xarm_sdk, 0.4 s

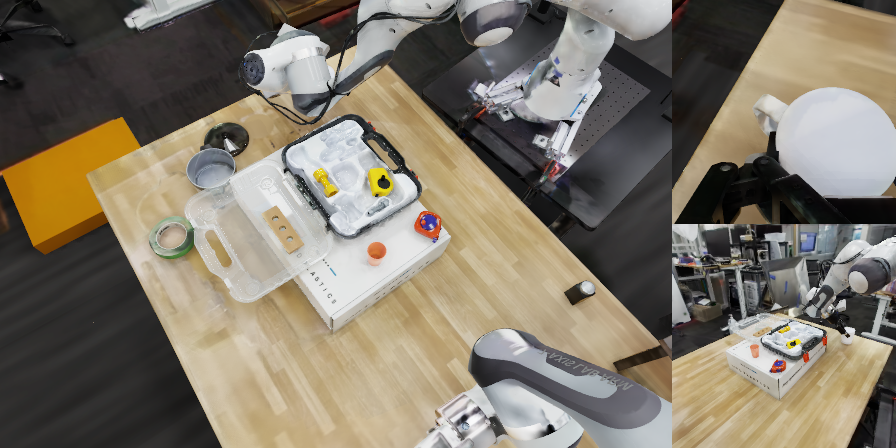R 401 -476 61, -71 -18 -69, -24 97 0, 72. Camera 1001 268 1027, -30 -34 -89, -75 66 0
arm.set_servo_cartesian([400.6, -475.6, 61.1, -179.9, -46.6, -166.1])
arm.set_gripper_position(689)

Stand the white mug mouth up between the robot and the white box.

arm.set_servo_cartesian([392.0, -433.0, 122.6, -178.4, -42.1, -176.1])
arm.set_gripper_position(524)
